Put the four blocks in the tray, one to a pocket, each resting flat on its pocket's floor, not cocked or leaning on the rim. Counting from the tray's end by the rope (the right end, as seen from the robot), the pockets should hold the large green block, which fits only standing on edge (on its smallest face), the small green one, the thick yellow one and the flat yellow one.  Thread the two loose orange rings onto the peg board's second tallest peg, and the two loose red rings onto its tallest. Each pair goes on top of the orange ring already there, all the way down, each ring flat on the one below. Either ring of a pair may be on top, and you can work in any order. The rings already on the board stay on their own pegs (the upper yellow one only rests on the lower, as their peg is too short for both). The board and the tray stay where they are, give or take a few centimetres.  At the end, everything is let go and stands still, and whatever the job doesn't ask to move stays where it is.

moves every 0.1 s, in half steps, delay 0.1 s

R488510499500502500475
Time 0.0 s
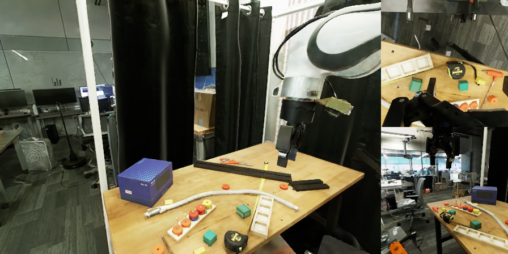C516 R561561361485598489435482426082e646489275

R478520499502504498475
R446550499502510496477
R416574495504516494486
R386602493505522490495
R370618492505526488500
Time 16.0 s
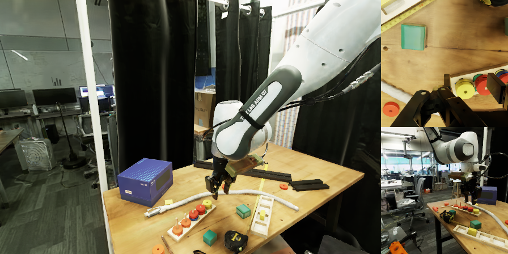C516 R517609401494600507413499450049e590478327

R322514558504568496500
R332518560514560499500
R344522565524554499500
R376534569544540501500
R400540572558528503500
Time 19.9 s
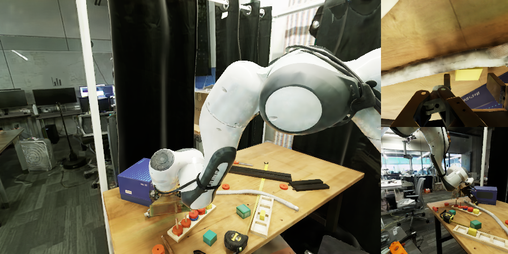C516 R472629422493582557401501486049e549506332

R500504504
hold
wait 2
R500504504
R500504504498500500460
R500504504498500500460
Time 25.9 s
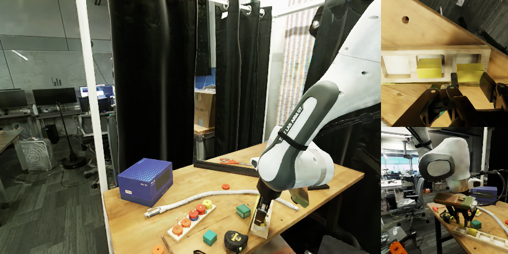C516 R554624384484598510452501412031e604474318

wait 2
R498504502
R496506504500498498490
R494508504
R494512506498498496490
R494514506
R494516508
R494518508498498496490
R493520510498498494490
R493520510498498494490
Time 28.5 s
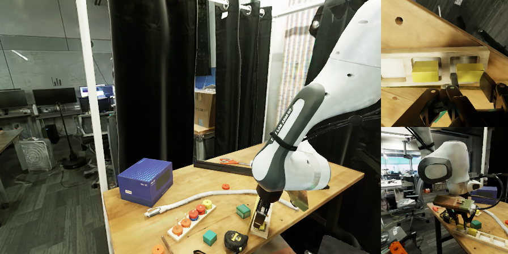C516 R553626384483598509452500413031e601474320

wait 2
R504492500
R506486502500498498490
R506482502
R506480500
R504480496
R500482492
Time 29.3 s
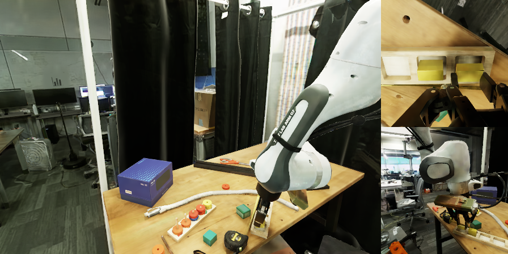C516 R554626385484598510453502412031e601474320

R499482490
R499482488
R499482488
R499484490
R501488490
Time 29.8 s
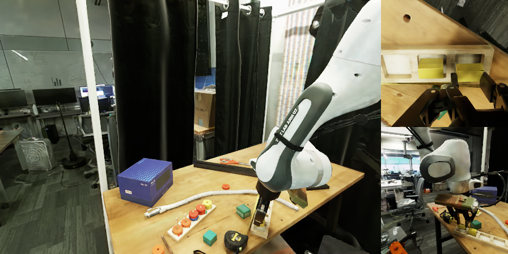C516 R553624385484598510452501412031e603474319

R502494492
R502500494
R502502498
R500504500
R500504502
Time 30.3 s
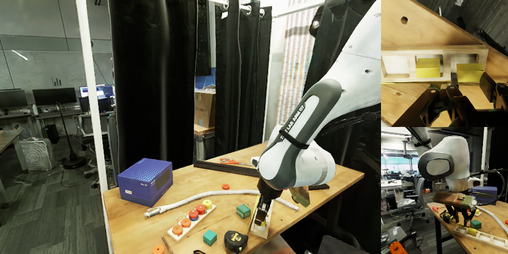C516 R554623384483598509452500412031e605474317

R500504502
R500504502
R500504502
R500504502
R500504502
R500504502
R500504502
R498502502
R498502504
R498500504
R498500504
R496498506
R496498506
R498498504
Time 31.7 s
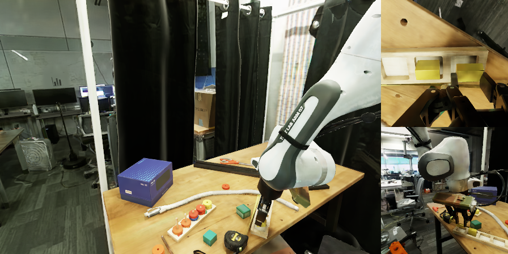C516 R554623384483598509452500412031e604474317

hold
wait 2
R500506500
R500510500498500498490
R498514502
R498514502498498496490
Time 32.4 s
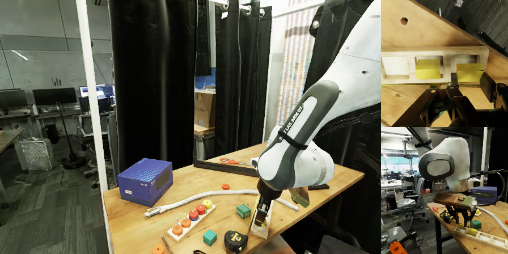C516 R554624384484598509452500412031e604474318

R498514502
R498512502
R496510502
R496508504498500498490
R496504504
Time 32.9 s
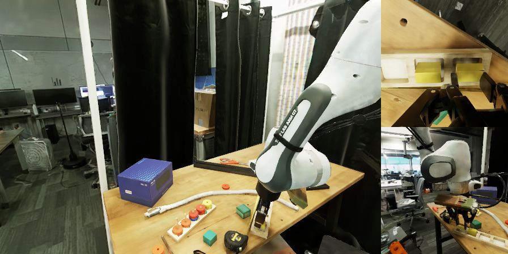C516 R554626384486599507453500412031e601474320

R496502506
R496502504
R496500502
R496500502
hold
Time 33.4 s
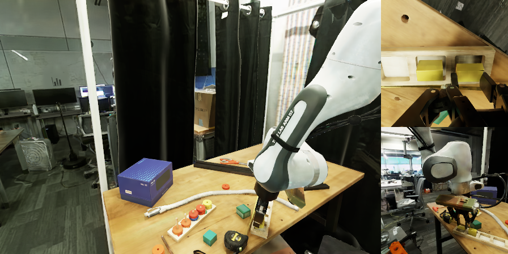C516 R553626385486599508453500412031e600475321

R496500500
R496500500
hold
R496502500
R498502498
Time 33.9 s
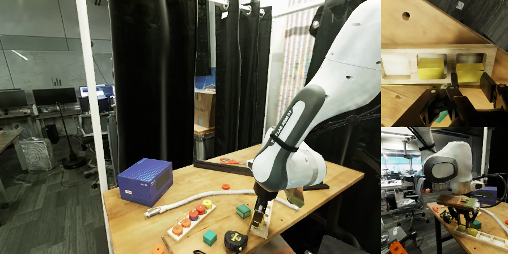C516 R553626386486599508453500412031e600475322

R498502496
R500504492500500500490
R503506490502500502490
R505506490502502504490
R507508490504502506490
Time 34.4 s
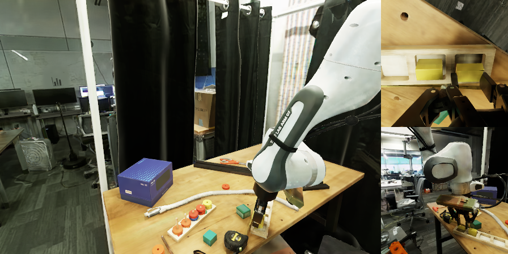C516 R552627385486599507452499412031e599475322

R508506494506500504490
R510504497506498502490
R512502499
R514502499
R514500499
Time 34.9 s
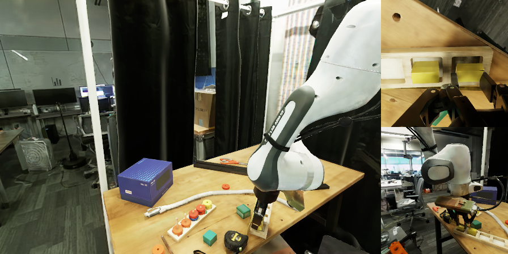C516 R552628384484598507452499413031e598475322

R514500499
R512500499
R508500498
hold
hold
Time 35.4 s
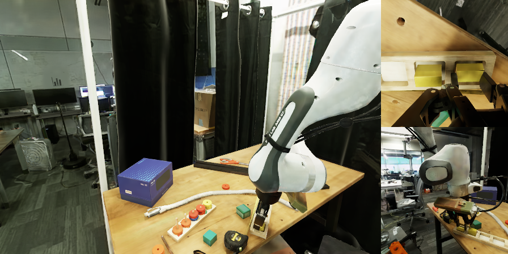C516 R553628384484598509452500412031e598475322

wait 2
R498496500
R496496502
R496496502
R494496502
R494496502
R494496502
R494496502500500500514
R494496502500500500512
R494496502500500500512
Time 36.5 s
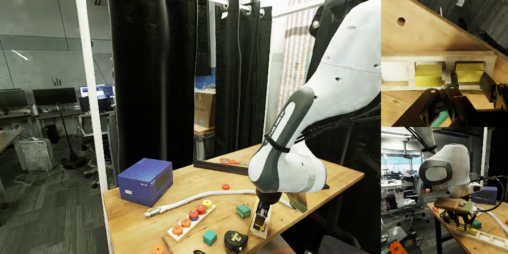C516 R553628384484598509453501412036e598475322

R496496502500502500507
R496496502
hold
hold
hold
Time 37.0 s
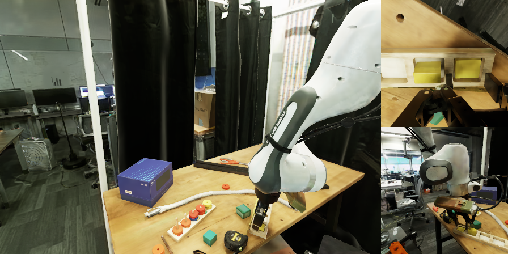C516 R552628384484598510452501412043e598475322

hold
hold
hold
R500488498498500498500
R502474496496500496500
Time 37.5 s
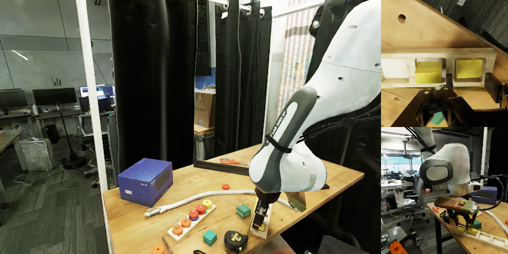C516 R553627385484598510452501412043e600475321

R502444496489504487500
R504416496483510477500
R497424518474526460519
R488442541465540448519
R475470559455548441517
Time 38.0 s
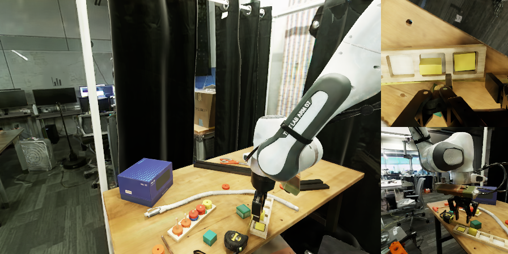C516 R554618385498600501446500416049e604474318

R464498570447552439509
R455524576439552440500
R453540579435552442500
R450550573435548450500
R446552565438544460500
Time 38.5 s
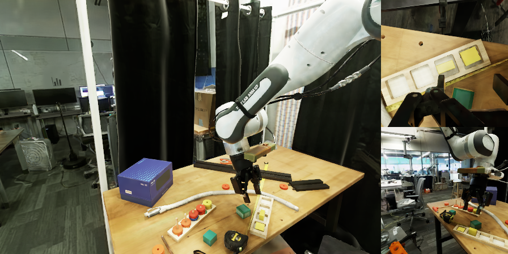C516 R552611396530588463420502440063e589483337

R447562555448534471500
R449568545457526479500
R457562523471516488500
R466552506482510495500
R470534494488506499500
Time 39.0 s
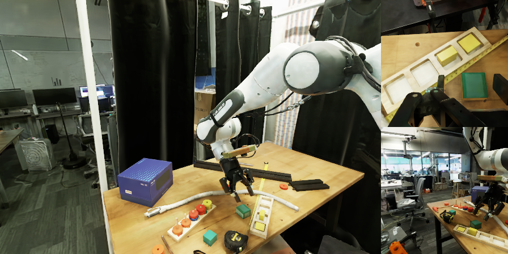C516 R549620404533573440412502453063e577500359

R473516490492504500500
R475508490494502502500
R475506490494502502500
R477510489494502502500
R477510487492502502500
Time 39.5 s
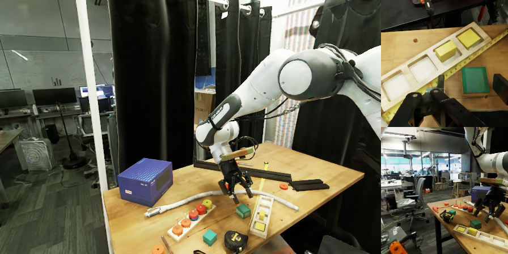C516 R548620404533572439411502454063e576503361

R481512489494502500500
R484512495
R492510500
R498506502
hold
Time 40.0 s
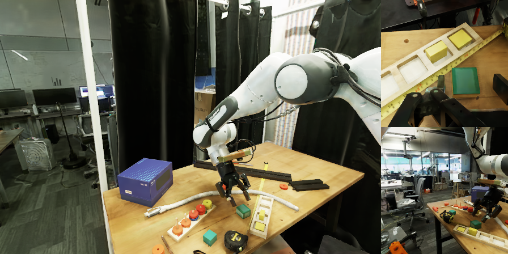C516 R546622402533570437411500454063e574504362

R502496502
R502496500
R500496498
R500498498
R500498498
R502498498
R502498498
R502498498
R502498498
R502498498
R502498498
R502498498
R502498498
R502498498
R500502498
R500506500500498502500
R500512500
R500518500
R500524500
R498528500
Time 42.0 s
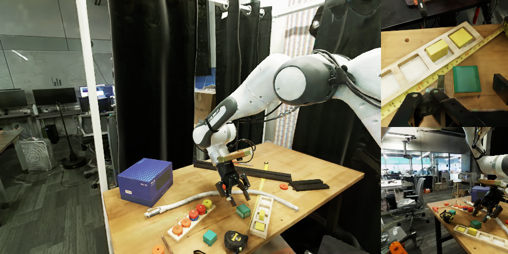C516 R546622403533570437411501455063e574505362

R498534502
R496538504
R496540506
R496542506
R496538506
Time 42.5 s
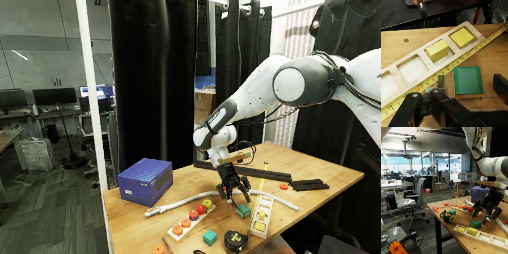C516 R547624402533570436411501455063e573506362

R496536504
R496530506
R494526506
R494524506
R494522506
